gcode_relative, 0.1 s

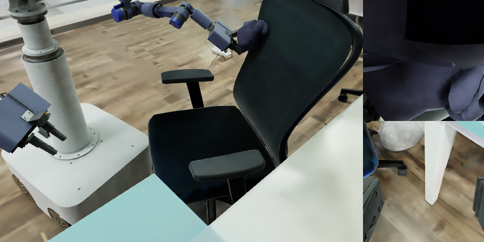R 374 -299 875, 63 34 -70, 48 -88 1, 41. L 425 547 807, 74 35 -57, 43 -90 0, 31. Camera 906 -510 1353, -46 62 -64, 80 60 0

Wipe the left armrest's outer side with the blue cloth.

T1 G91 G1 X0.0 Y0.0 Z0.0 A0.0 B0.0 C0.0 S41.1
T2 G91 G1 X6.5 Y0.6 Z0.3 A0.1 B0.1 C-1.1 S0.0
